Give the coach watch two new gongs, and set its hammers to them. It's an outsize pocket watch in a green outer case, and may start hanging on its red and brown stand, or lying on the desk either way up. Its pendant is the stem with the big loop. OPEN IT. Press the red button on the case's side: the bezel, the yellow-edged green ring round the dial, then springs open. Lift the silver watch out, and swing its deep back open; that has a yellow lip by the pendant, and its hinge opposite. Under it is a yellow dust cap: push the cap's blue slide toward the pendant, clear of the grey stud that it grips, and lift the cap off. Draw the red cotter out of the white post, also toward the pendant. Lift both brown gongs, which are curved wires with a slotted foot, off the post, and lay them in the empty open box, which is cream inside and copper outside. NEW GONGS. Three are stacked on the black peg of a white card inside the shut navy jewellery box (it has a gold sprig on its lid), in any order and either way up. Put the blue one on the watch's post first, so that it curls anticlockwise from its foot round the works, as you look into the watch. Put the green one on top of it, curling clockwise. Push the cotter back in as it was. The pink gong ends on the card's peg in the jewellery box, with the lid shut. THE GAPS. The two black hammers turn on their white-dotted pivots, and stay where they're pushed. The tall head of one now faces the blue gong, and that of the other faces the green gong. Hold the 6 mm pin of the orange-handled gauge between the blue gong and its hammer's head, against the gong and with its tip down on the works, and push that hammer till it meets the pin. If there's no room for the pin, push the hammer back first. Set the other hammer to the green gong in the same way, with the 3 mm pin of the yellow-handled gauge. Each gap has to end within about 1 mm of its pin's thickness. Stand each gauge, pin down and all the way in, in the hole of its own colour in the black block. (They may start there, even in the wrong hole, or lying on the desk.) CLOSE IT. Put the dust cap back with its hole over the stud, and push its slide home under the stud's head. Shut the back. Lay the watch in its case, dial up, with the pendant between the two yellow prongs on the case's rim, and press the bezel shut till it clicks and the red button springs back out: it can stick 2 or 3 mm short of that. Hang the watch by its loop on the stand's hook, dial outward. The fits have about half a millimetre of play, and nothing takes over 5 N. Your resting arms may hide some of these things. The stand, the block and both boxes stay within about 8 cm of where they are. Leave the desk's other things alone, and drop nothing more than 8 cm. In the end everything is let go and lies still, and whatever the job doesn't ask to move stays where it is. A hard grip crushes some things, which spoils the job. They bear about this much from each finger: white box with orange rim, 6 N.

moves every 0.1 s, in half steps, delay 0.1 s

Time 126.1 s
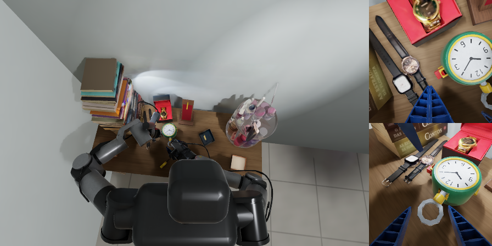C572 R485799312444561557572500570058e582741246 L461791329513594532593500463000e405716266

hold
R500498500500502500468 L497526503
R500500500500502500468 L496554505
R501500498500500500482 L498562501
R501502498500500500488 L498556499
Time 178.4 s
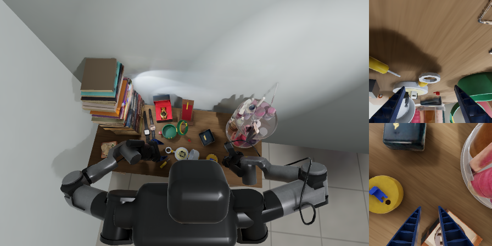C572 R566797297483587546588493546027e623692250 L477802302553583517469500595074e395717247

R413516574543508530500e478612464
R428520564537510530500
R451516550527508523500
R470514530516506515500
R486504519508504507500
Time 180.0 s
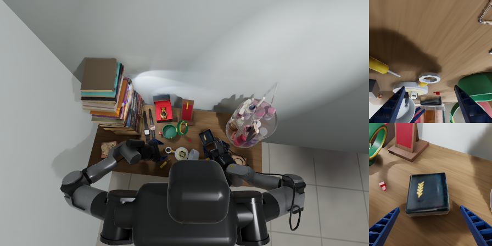C572 R547801313469562572592499540098e616716243 L477802302553583517469500595075e395717247

R489522524
R488520526
R490514520
R493506510
R497502503
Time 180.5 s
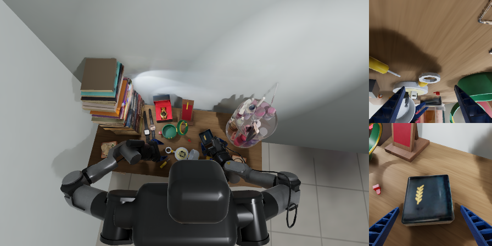C572 R545805318469562572592499540098e613719245 L477802302553583517469500595075e395717247

hold
hold
R498500499500498500478
R498500499500498500478
R500500500500500500488
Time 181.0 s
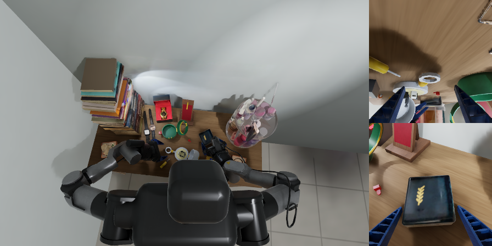C572 R545805318468562572591499541080e613718247 L477802302553583517469500595075e395717247

hold
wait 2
R499494502489500495506
R499486502476500490500
R496476507471498487500
R494472513469498484500
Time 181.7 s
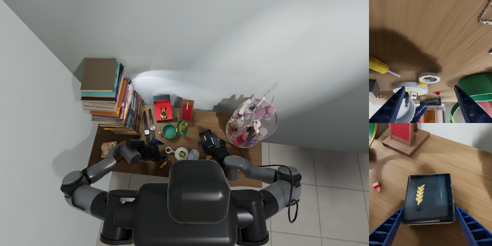C572 R545804317473574561592500540080e612713255 L477802302553583517469500595075e395717247

R491468516469498484500
R490468520471498487500
R490472520476498489500
R492476520480500490500
R493484515489500495500
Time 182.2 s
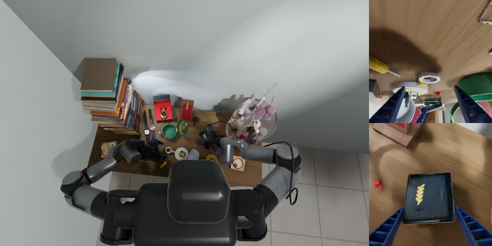C572 R544799319484591538592500540080e608701271 L477802302553583517469500595075e395717247

R494490513
hold
hold
R498498499502498501514
R498498499502498501508
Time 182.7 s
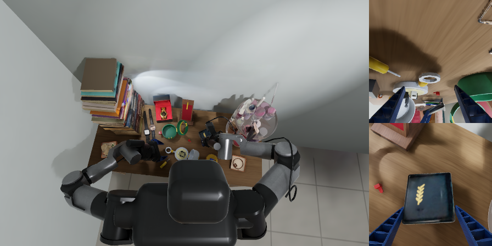C572 R544798321484591538591499541084e608700272 L477802302553583517469500595075e395717247

R505494485513500506500
R511486472526500512500
R512490460523500513500
R511492464519500512500
R506496479511500505500
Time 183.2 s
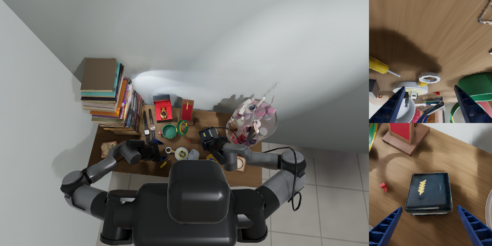C572 R546794316476581554591499541088e613702264 L477802302553583517469500595075e395717247

R504502489
hold
hold
hold
hold
hold
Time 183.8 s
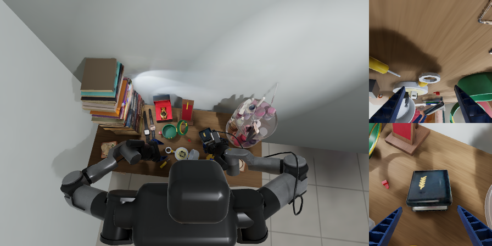C572 R546795315476580555591499541088e616704259 L477802302553583517469500595075e395717247

hold
R501508496509502505460
R502514492519502508460
R506526479518502510460
R508526480520504510478
R507532485520504508490
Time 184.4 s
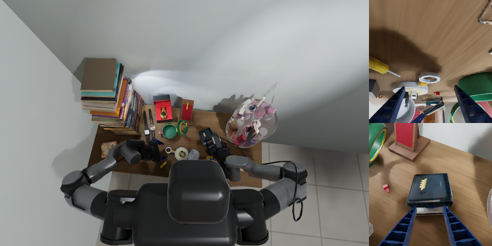C572 R546796314472568568592499539034e616709252 L477802302553583517469500595075e395717247

R503536490519504508500
R498526506509502505500
R495514517
R489482530
R489460530
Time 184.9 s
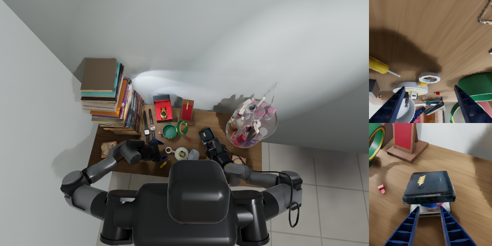C572 R545800316470562573593500538032e615716247 L477802302553583517469500595075e395717247

R488452534
R486454538
R483460543
R483464547
R482472551
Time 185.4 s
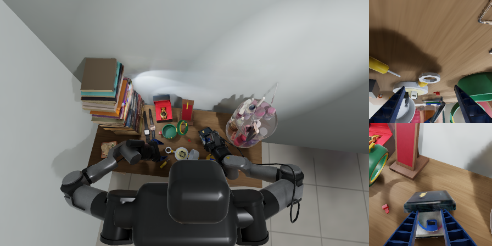C572 R542791325471562573593500538032e614712254 L477802302553583517469500595075e395717247

R477478554
R481486549
R482490545
R490494526
R495494511
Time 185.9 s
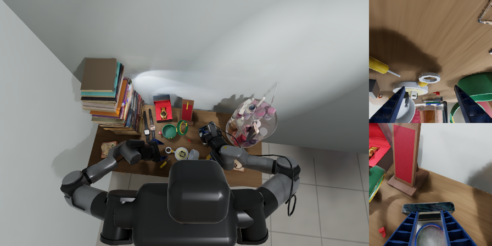C572 R537788335470561573593500538032e611712260 L477802302553583517469500595075e395717247

Re500506494
Re500506494
hold
hold
hold
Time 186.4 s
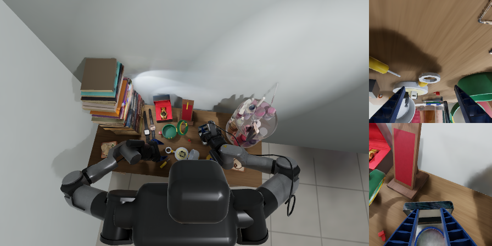C572 R537787336470561573593499538032e611712260 L477802302553583517469500595075e395717247

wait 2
R510498482500500500494
R516496463498500499494
R519508458491502495500
R518518462485502493500
R519534458472500489500
